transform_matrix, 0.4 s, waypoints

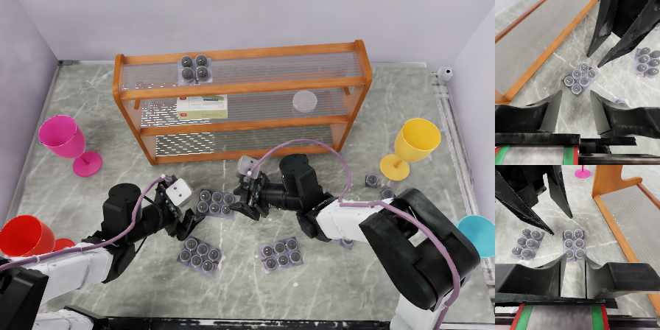R 303 33 53, 20 92 -34, 98 -21 -1, 35. L 286 128 53, 58 -71 -40, -78 -62 -3, 63. Camera -4 -7 852, 44 1 -90, 2 -100 -1
right matrix: 0.079 0.977 0.199 0.303 0.335 -0.214 0.918 0.033 0.939 -0.006 -0.344 0.053; gripper: 0.035
left matrix: 0.230 -0.783 0.578 0.286 -0.333 -0.622 -0.709 0.128 0.914 -0.030 -0.404 0.053; gripper: 0.063

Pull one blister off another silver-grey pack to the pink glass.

right matrix: 0.058 0.984 0.167 0.306 0.329 -0.176 0.928 0.052 0.942 0.001 -0.334 0.053; gripper: 0.066
left matrix: 0.224 -0.798 0.560 0.292 -0.344 -0.602 -0.720 0.122 0.912 -0.032 -0.409 0.050; gripper: 0.058
